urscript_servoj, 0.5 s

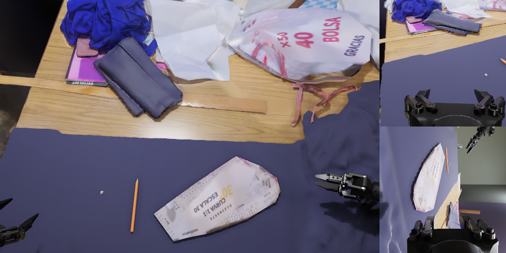R joints 83 32 -166 81 -55 46 81, 432 -314 131, 21 93 -29, 5 29 96, 49. L joints 135 -50 -112 -122 -51 35 50, 286 458 109, 74 -30 -60, -36 -93 2, 89. Camera 127 2 1003, 44 4 -90, 10 -99 0
servoj([1.4437, 0.5540, -2.9054, 1.4058, -0.9555, 0.8110, 1.4051]) # right
rq_move(116) # right
servoj([2.3568, -0.8645, -1.9552, -2.1251, -0.8932, 0.6039, 0.8697]) # left
rq_move(0) # left

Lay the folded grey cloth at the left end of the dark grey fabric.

servoj([1.4356, 0.5578, -2.9048, 1.4039, -0.9582, 0.8108, 1.4062]) # right
rq_move(112) # right
servoj([2.3416, -0.8403, -1.9357, -2.1471, -0.8913, 0.6042, 0.8240]) # left
rq_move(99) # left
